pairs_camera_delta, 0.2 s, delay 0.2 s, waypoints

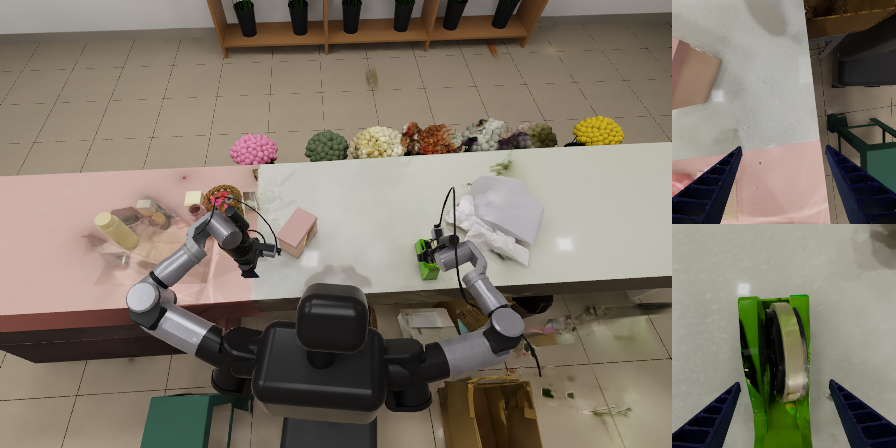R 384 131 1339, -3 4 100, 100 -4 3, 80. L -275 152 1200, 26 50 83, -7 86 -50, 78. Camera 1298, 0 -50 -87

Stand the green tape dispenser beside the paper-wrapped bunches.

R: position x=-2 y=-10 z=-89 rotation rx=+0.1 ry=+0.0 rz=-0.8 grip=+23 | L: position x=+0 y=+1 z=+0 rotation rx=+0.0 ry=-0.1 rz=-0.1 grip=+2
